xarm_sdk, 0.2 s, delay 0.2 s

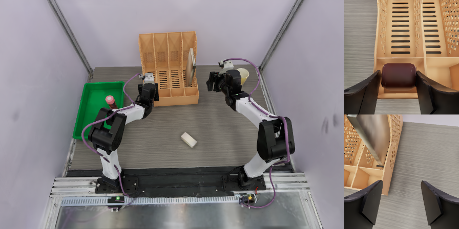R 483 -191 193, 90 23 -37, 21 -97 -9, 63. L 486 159 101, 90 5 -42, 5 -100 -1, 52. Camera -168 37 972, 50 0 -86, -2 -100 -1
right.set_servo_cartesian([483.5, -190.9, 192.5, -166.2, -67.6, -0.4])
right.set_gripper_position(600)
left.set_servo_cartesian([485.9, 158.9, 101.1, -178.7, -65.0, 1.7])
left.set_gripper_position(490)

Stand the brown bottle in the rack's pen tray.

right.set_servo_cartesian([452.9, -143.9, 159.8, -174.2, -51.2, 12.2])
right.set_gripper_position(593)
left.set_servo_cartesian([488.4, 157.1, 92.6, -178.9, -64.8, 2.5])
left.set_gripper_position(633)
